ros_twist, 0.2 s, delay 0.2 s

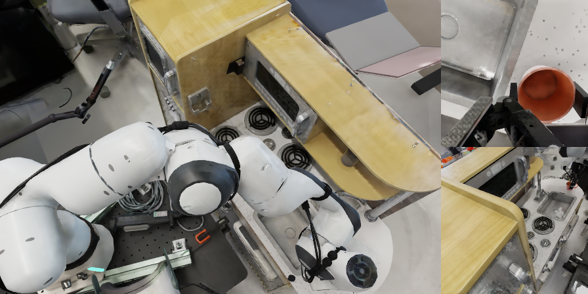R 563 -388 51, 11 5 -99, 39 -92 0, 58. Camera 231 -318 1149, 23 38 -90, 86 -51 0

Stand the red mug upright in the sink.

twist: {linear: {x: -0.001, y: 0.000, z: -0.005}, angular: {x: 0.00, y: 0.00, z: 0.00}}
gripper: {position: 0.019}
